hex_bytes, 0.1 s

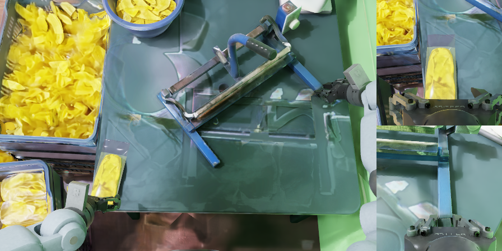R 435 1281 553, -28 86 44, 79 -6 61, 29. L -252 1212 201, 8 89 44, 98 0 -18, 102. Camera 1306, 0 95 32, 100 0 0

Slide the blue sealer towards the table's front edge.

7EF7F17F3810802817FFF800800800800800800007
